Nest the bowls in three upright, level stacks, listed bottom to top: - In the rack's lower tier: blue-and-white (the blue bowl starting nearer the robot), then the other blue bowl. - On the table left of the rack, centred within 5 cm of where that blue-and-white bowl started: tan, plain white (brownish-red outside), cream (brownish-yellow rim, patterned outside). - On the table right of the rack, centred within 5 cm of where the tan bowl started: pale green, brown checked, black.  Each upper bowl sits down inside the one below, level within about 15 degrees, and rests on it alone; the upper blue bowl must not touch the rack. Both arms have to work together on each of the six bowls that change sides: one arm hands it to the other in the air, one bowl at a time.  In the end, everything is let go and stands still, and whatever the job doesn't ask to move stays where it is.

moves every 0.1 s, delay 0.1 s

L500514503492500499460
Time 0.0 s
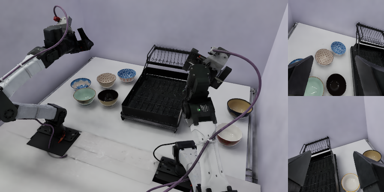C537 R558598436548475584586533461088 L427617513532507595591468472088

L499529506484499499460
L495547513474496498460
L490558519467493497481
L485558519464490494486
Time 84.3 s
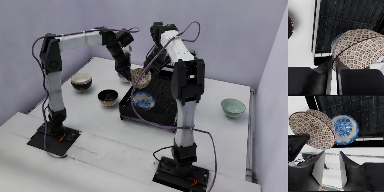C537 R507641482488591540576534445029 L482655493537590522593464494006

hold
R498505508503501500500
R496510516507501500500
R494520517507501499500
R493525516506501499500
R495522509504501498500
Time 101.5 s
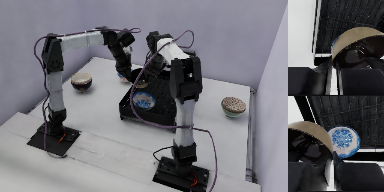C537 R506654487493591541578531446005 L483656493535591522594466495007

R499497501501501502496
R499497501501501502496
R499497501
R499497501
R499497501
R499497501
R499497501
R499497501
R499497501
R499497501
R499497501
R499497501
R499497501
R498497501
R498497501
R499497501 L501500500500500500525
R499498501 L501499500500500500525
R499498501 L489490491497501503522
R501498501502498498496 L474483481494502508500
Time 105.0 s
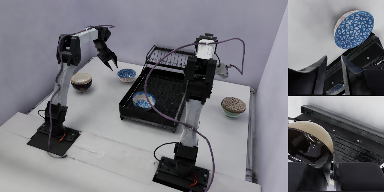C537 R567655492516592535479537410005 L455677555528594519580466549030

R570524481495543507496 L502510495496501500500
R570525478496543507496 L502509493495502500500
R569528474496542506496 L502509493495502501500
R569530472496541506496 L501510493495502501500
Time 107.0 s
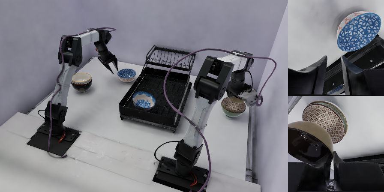C537 R607670476524596513416527452005 L456680555529595515580468550030

R499498498
R499498498
R499498499
R499498499
R500498500
R500498500
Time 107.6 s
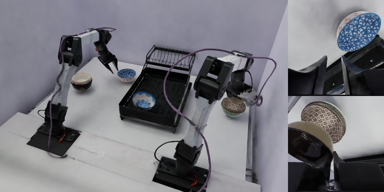C537 R607670475524596512416527452005 L456680555529595515580468550030

R500498500
R500504500499499501496 L506504504502499500500
R499510501498499503496 L512509508
R500519502497499504496 L516518510503499499500
R500528503496500505496 L519526511
R501535504496500505496 L515529508
R502538504497500505496 L511530505
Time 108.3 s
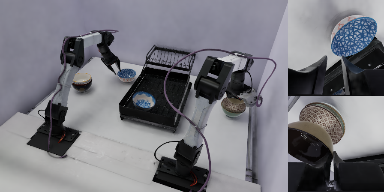C537 R607672475522597511416524452005 L460684557530594517581465548030

R501534503498500504496 L506528500498498502500
R500527503498500503496 L503525497497498502500
R501519504 L501518497497498502500
R502514504 L500512496497498502500
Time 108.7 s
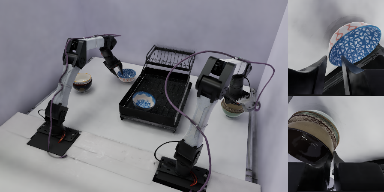C537 R606679474519598507415520451005 L463691558531594517581465547030

R502513504 L499509496498497502500
R501513504 L499507496498497502500
R501513503 L499507496498498502500
R501513503 L498507496498498502500
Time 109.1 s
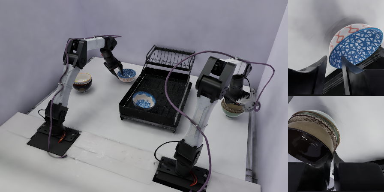C537 R606680475519598507415520451005 L463692558531594516581465548030

R500512503 L498507496498498502500
R500507502 L498506496
R500501502 L499503498
R500498502
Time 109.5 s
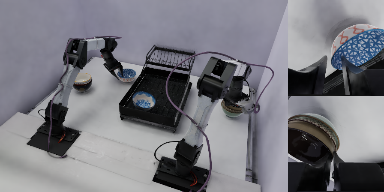C537 R607683475518598506415518451005 L463693557529595515580467550030

R499498501
R499498501
R499498501
R499498500
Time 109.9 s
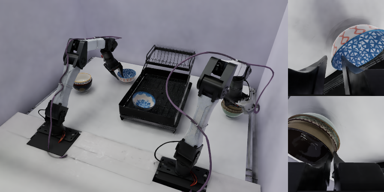C537 R607683475518598506415518451005 L463693557529595515580468550030

R500498500
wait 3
R500498500501499500526 L500499500500500499470
R500498500501499500526 L500499501500500499470
R500498500500499500522 L500499500500500500481
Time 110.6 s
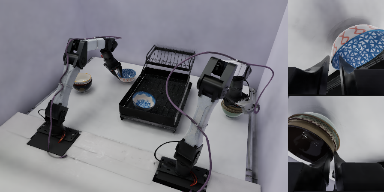C537 R607683476517598507415519451017 L463693557529595515580468550013

R499499498 L499499501501500500495
R499499497 L499499501500500500495
R499499497 L500499501500500500495
R499499497
R490488488496500503500 L496487492497500501495
R480476479492499506500 L493476484493500503495
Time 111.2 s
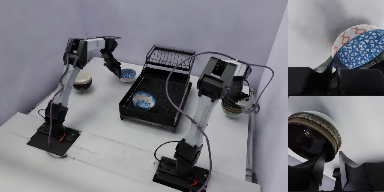C537 R607683476517598507415519451029 L463693557529595515580468550006

R480450475493499506500 L495451476493501503495
R485426475496498503500 L498430471495502502495
R497425481501499499500 L505420463500504499496
R506437483504500496500 L510416453502505498496
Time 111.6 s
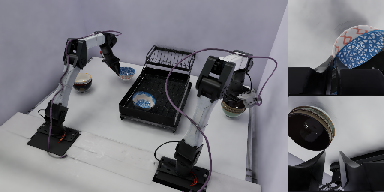C537 R604669472515599505415515450029 L461684553525596510582473551005

R505468485 L516416441504505497496
R503490488 L520416436505505496496
R499500494 L525429431505505495496
R498501498 L529444429503504496496
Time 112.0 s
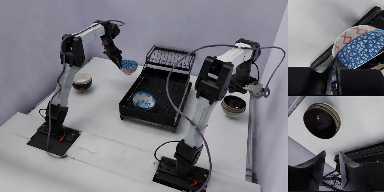C537 R606657468519598508415520452029 L467664538527596511585471545005

L534463427502505497496
L539473427501505497496
L545480430502507496496
L550482435503508494496
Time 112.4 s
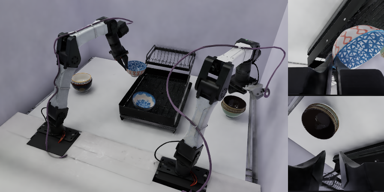C537 R605657468518598507415519451029 L476655518527596509588471537005

L558487444504510492496
L564492451505511490496
L547505465503508492496
L531518477501506496496
